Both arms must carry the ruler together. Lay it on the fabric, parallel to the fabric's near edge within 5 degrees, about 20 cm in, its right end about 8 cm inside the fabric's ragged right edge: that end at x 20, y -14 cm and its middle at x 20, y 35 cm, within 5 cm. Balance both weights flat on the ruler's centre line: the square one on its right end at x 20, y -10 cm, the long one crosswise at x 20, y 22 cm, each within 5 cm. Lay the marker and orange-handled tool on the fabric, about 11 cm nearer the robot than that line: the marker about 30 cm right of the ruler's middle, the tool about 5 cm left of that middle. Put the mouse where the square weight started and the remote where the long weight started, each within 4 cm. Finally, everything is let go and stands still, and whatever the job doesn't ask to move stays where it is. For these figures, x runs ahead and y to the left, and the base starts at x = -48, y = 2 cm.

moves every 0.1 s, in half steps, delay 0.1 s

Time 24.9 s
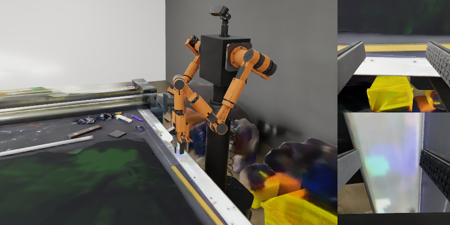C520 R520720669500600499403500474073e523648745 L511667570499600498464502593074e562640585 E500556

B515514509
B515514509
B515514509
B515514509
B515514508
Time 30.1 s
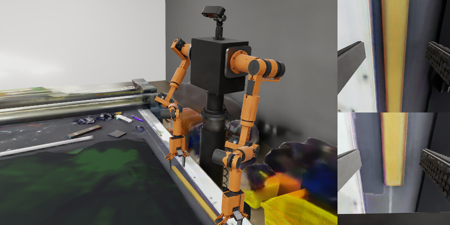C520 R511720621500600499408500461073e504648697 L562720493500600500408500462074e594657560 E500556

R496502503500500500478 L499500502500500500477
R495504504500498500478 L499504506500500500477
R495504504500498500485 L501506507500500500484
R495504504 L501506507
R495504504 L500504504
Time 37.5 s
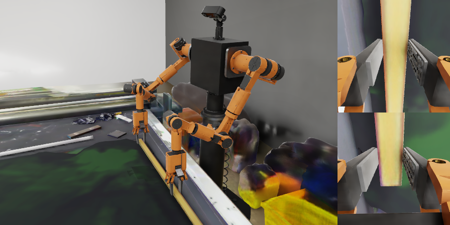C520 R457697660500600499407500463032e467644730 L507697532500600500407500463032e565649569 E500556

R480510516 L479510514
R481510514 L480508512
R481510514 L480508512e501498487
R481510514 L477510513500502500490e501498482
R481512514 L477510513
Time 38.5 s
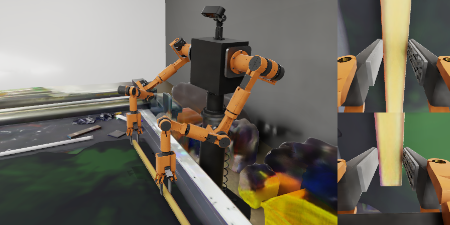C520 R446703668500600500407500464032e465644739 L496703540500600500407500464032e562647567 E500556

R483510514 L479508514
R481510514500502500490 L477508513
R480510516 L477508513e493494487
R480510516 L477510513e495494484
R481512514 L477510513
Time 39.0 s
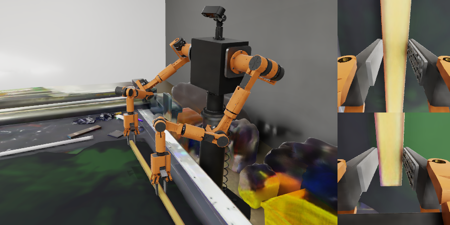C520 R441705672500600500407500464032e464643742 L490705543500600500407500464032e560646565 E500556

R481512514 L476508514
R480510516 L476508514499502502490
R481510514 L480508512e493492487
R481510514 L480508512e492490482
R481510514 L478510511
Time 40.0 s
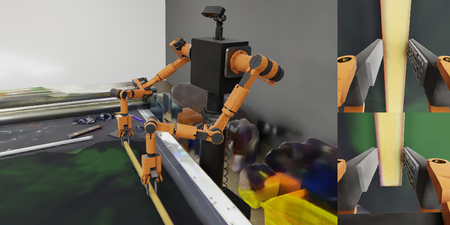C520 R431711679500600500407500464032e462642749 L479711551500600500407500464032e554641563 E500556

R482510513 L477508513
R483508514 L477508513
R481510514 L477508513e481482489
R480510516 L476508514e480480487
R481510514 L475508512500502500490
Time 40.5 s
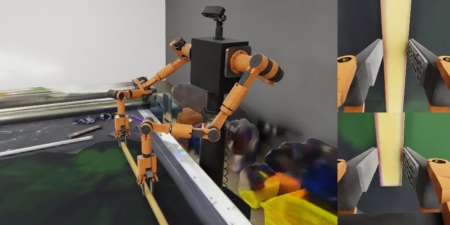C520 R426714683500600499407500464032e461642751 L474714555500600500406500465032e550638563 E500556

R481510514 L475508512
R480510516 L474508513
R478510515 L476508514
R481510514 L477506513e480478491
R484514512 L480510512e482478488
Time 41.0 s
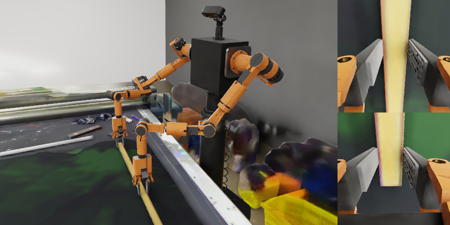C520 R420717687500600499406500465032e461641753 L468716558500600500406500465032e545633564 E500556

R484518512500502500490 L480514507
R484518512 L479516509
R489510508 L487508507
R496508503 L494506503
R500510500 L498508499e496492486
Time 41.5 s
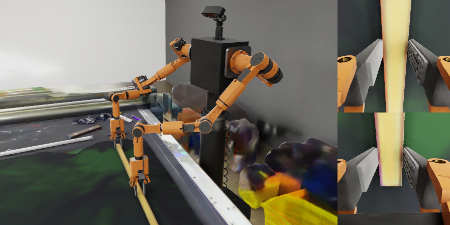C520 R417720690500600499406500465032e460641754 L464720561500600500406500465032e541629564 E500556

R502506501500502500520 L498504499500502500520e497492485
R502502501500502500520 L499500497500502500520
R500500500500502500518 L498498499500502500518
R499500497500502500506 L498500499500502500505
R501500498
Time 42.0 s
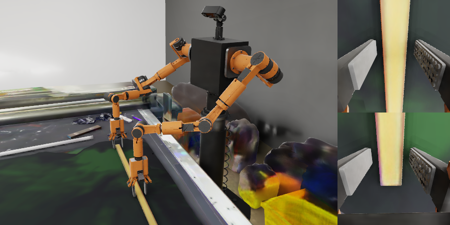C520 R417721690500600499407500464050e461641754 L464720561500600500406500466050e541628562 E500556

hold
hold
R500482500 L500466500
R500464500 L500432500
R500472500 L505448491500500500523
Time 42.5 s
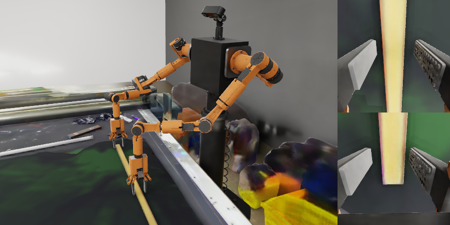C520 R417719690501600500406500465050e460640754 L463716561500600500406500466050e541628561 E500556

R498484499 L511474483500498500523
R500488500 L513482480500498500516
R500490500 L515486481e513500468
R500490500 L515486481e514500467
R500488500 L514484478
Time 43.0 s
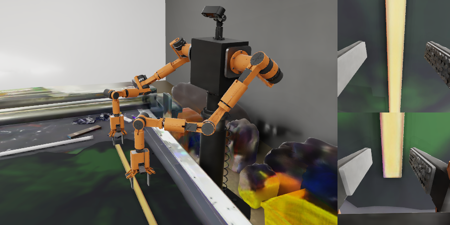C520 R417715690501600500406500465050e459639754 L466708557500600500406500466072e544629556 E500556

R500488500 L513484480
R500490500 L513484480
R500462500500500500523 L531464456
R500434500500500500523 L546442432
R498424499500500500516 L555436421
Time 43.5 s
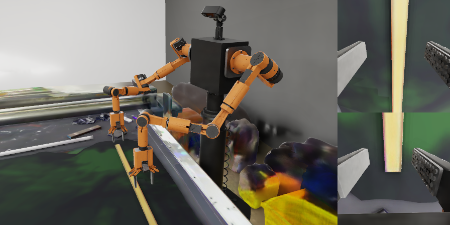C520 R417710691501600500406501465056e458638755 L470702551499600500406499466072e547630550 E500556

R498424499 L554436422
R498456499 L531464456
R498488499 L509492487
hold
hold
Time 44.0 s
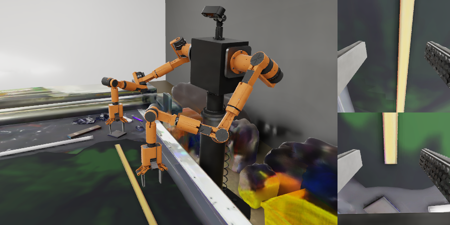C520 R416696689500600499407500464072e453634754 L481691536500600499406500465072e555629539 E500556

hold
B501497506
B500494511
B499491516
B499488519
B498487520
B498487520
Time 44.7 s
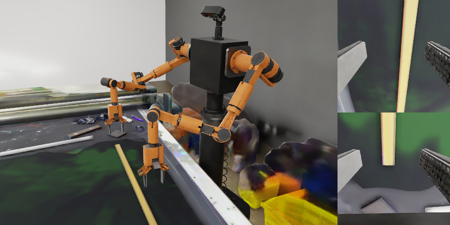C520 R415696687500600499407500462072e451634753 L483691535500600499407500462072e557629540 E500556

B498487520
B498487520
B498487520
B498487520
B499487520
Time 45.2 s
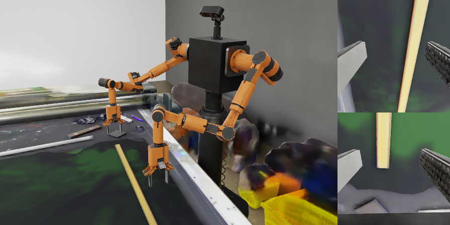C520 R413696684500600499409500458072e445634751 L489691536500600499409500458072e562629544 E500556

B499487521
B499487521
B498487521
B498487520
B498487520
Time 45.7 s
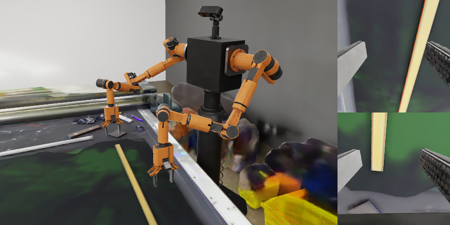C520 R411696680500600499412500453072e440634749 L494691536500600499411500454072e567629548 E500556

B498487520
B499487520
B499487521
B499487520
B498487521
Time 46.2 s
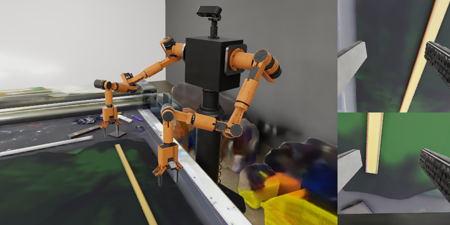C520 R409696677500600499414500449072e435634747 L499691536500600499414500449072e572629552 E500556

B498487520
B498487520
B498487520
B498487520
B498487521
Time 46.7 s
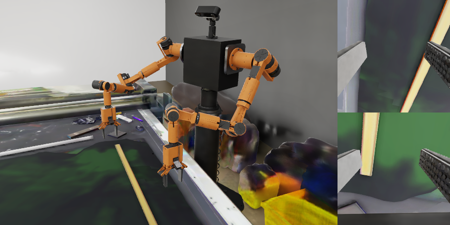C520 R408696673500600499417500445072e430634744 L504691537500600499416500445072e576629556 E500556

B499487521
B499487521
B499487520
B499490515
B499493509
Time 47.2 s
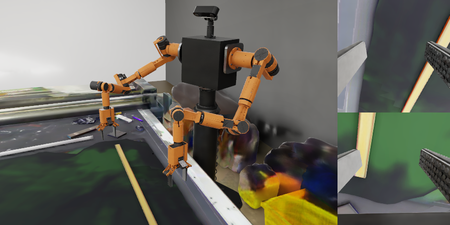C520 R407696669500600499419500441072e425634741 L510691538500600499419500441072e580629561 E500556

hold
hold
hold
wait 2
R480504517499512499500e499502516
R428512564496542496500e493500555
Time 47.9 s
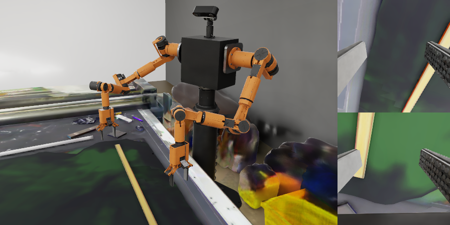C520 R406696669501600499419500441072e424634743 L511691539500600499420500440072e581629562 E500556

R364518633493578493500e488494605
R315514703492606494500e489482643
R295498759492620497500e493466664
R380492666494568500500e498474598
R393476676493566504500e504468595
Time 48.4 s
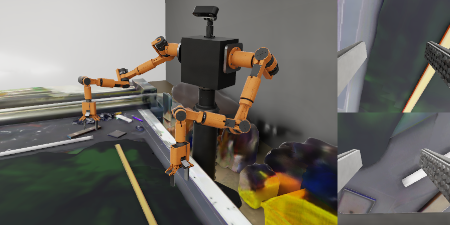C520 R367698712501600491401502516072e422630770 L511691539500600499420500440072e582629562 E500556

R364456735490590507500e506450619
R372440745493584510500e505440616
R428454652496550507500e507460569
R474480559499518504500e503484525
R494496511
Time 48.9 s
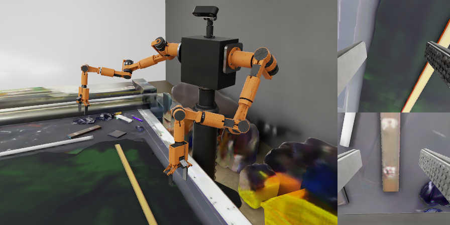C520 R342688758488599488427500568072e423620793 L510691539500600500420499441072e581629562 E500556

hold
hold
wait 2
R497538494e501512490
R493626490497498500500e511536472
R506694494499496499500e520552458
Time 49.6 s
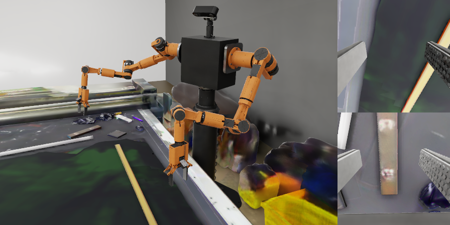C520 R341694758487598487427500568072e424621792 L510691539500600500420499440072e581629562 E500556

R517666500503498497500e518544465
R514574500e508520483
R503512497
hold
hold
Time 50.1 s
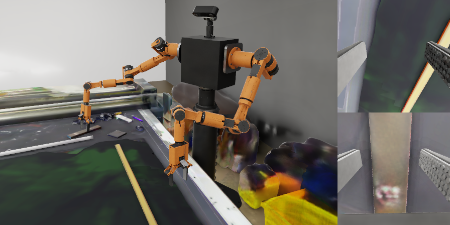C520 R343720757489599487426500567072e427628786 L510691539500600500420499440072e581629562 E500556

hold
R499506499
R500512497
R501514499
R501514499
R500508500500500500466
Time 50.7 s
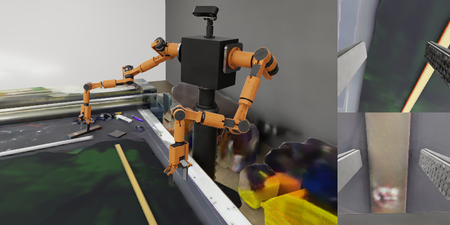C520 R343722758489599488426500567072e427629786 L510691539500600500420499440072e581629562 E500556

R500502500500500500466
R500500497500500500475
R499500499500500500486
R500500500500500500486
R500500500500500500486
R500496500
R499490499
R499482499
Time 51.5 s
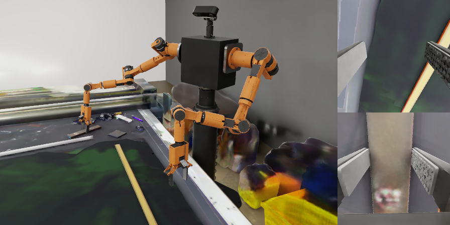C520 R343723757489599488426500567052e427629786 L510691539500600500420499440072e581629562 E500556

R500476500
R500458500
R497440500
R514434469500502500490
R533434439501504496490
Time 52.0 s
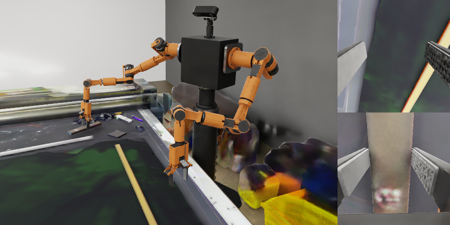C520 R345713757490599489426500568052e427627788 L510691539500600500420499440072e581629562 E500556

R541434425501502493490
R538434425501502493490
R538434425500502494490
R540436426500504494490
R538432425503504494490
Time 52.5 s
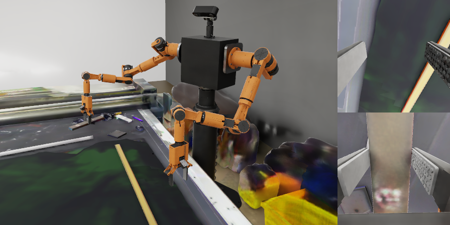C520 R356696738496599491429504571052e425627784 L510691539500600500420499440072e581629562 E500556

R540432424501502493490
R538434422500502494490
R537434424500504494490
R538432425500504494490
R540432424501504493490
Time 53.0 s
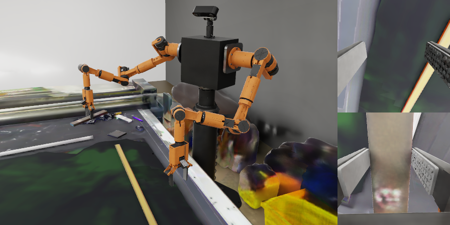C520 R366679719501600493433506574052e419627771 L510691539500600499420499440072e581629562 E500556

R521460453
R504486484
hold
hold
hold
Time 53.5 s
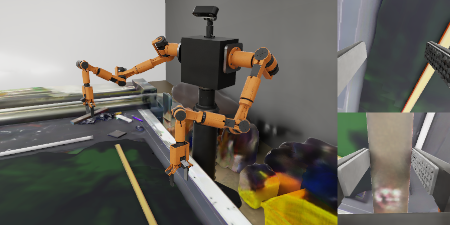C520 R370673711504600493434508575052e417626762 L511691539500600499420499440072e582629562 E500556

hold
R504506490e503504494
R514524466503504500490e507514476
R529544432504510499490e514524449
R547562397506514497490e524534422
R565574370507516499490e534540401
R586578349507514501490e548542387
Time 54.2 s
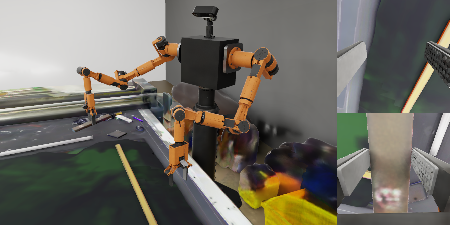C520 R377683696504600497442505582052e421631751 L510691539500600499420499440072e581629562 E500556

R605574336507514504490e561540377
R623568329507514507490e574534373
R634558329504514510490e585528376
R643542332500512511490e593520381
R647526342496510513490e599512393
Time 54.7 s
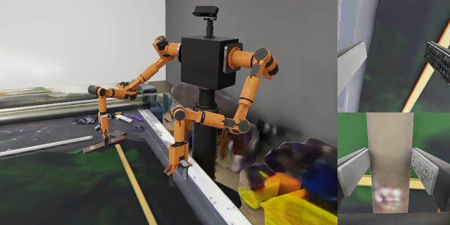C520 R406701653497600502456497590052e439639720 L510691539500600499420499440072e581629562 E500556

R646514357494508514490e599506407
R632502377491508514490e591500421
R613494401491504511490e578496439
R586492428491502508490e558494456
R554494458494502506490e537496475
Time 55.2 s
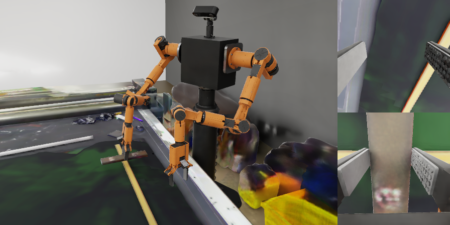C520 R440703621486599496464498593052e460640699 L510691539500600499420499440072e581629562 E500556

R520496483e514498489
R501498496
hold
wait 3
R500530497e504504501
R497588497e513514510
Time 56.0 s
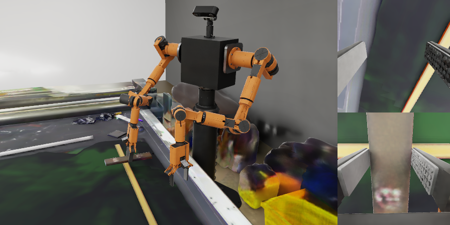C520 R444703617484599495465499594052e464640696 L511691539500600499420499440072e581629562 E500556

R497600503e515516513
R500554506e508508506
R501512501
hold
hold
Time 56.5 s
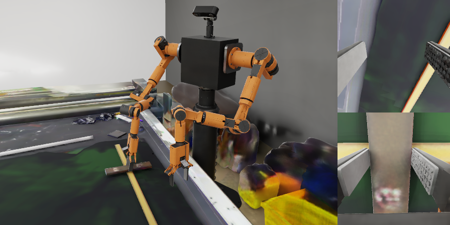C520 R444717617484599495465499594052e466642698 L511691539500600499420499440072e581629562 E500556

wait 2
R500502500
R500504500
R499504499
hold
R500504500
R500504500
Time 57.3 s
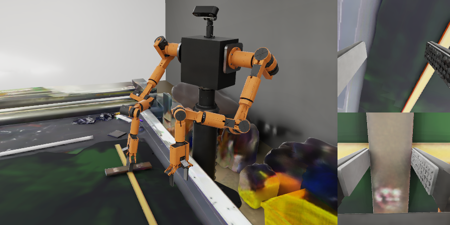C520 R443718617484599495465499594052e466642698 L511691539500600499420499440072e581629562 E500556

R500504500
hold
R500504500
R500506500e489496500
R500506500e487496501
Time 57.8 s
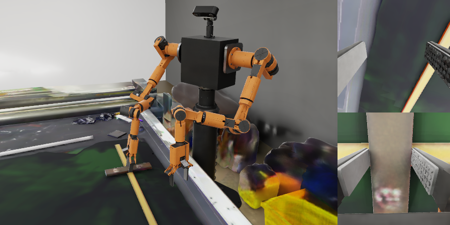C520 R443719617484598495465499594052e466642698 L511691539500600499420499440072e581629562 E500556

hold
R500500500
hold
hold
hold
R500500500500500500521
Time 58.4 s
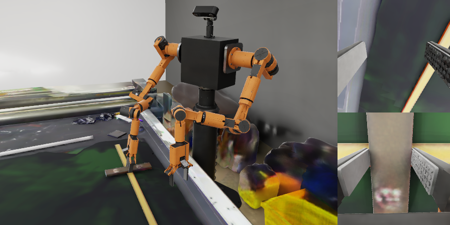C520 R443719617484598495465499594052e465642698 L511691539500600499420499440072e581629562 E500556

R500500500500500500521
R500500500500500500518
R500502503500500500505
hold
hold
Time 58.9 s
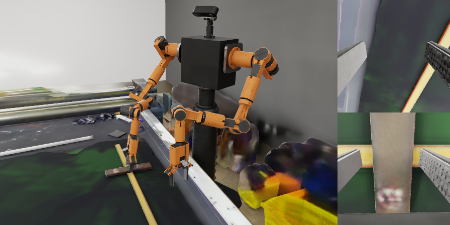C520 R443718616483598494465500594071e465642698 L511691539500600499420499440072e581629562 E500556

hold
R500464500
R500428500
R489422531499508493500
R477432565496516487500
R470438580496518484500
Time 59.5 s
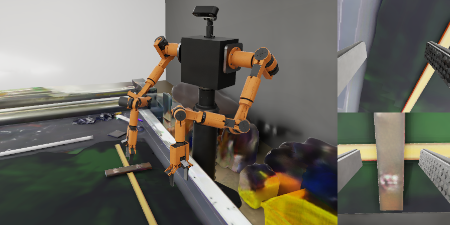C520 R442705620486599493468502595071e461641700 L511691539500600499420499440072e582629562 E500556

R474438579494518483500
R473436580494518483500
R473438580496518484500
R474436579496518484500
R476436578494518483500
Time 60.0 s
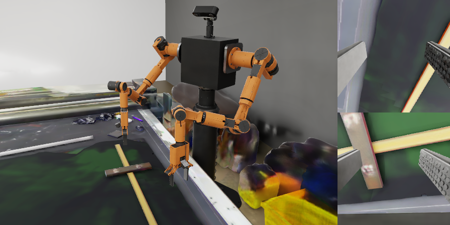C520 R436687641500599490485510598071e452645713 L511691539500600499420499440072e581629562 E500556

R473434578494518483500
R474434579496518484500
R474436576494518486500
R474436579493518484500
R484464547497512491500
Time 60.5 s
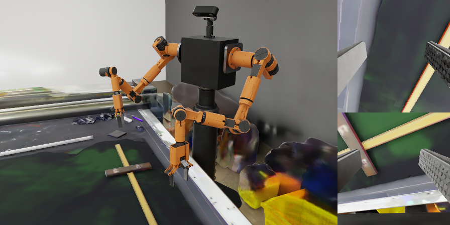C520 R429670661513598483504516599071e444644721 L511691539500600499420499440072e581629562 E500556

R494492511
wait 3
R497502503e500502503
R489506506496502499500e506506509
R479512513492506497500e513514518
R467520521489510497500e518520527
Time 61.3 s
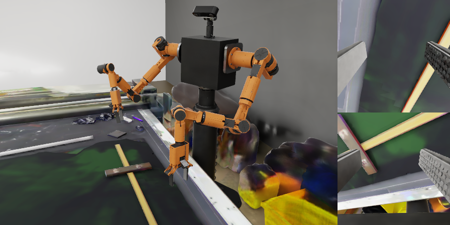C520 R426668666516597480509519598071e443644725 L511691539500600499420499440072e581629562 E500556

R455530534487514499500e524524535
R442540552487518499500e530528541
R430548572489520500500e532528550
R423558596492524503500e535528555
R419566626496528504500e539528562
